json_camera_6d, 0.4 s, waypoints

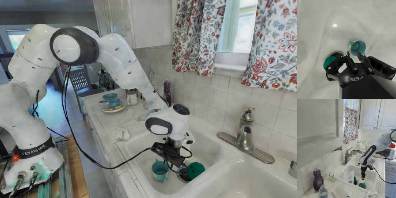R 104 331 745, -6 85 52, -82 -34 46, 36. Camera 532, -8 -92 -39
{"arm": {"position": [0.104, 0.331, 0.745], "rotation": [-0.572, 0.401, -0.715, -0.818, -0.343, 0.463], "gripper": 0.036}}

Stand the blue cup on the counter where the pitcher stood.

{"arm": {"position": [0.102, 0.382, 0.775], "rotation": [-0.570, 0.407, -0.713, -0.820, -0.335, 0.465], "gripper": 0.036}}
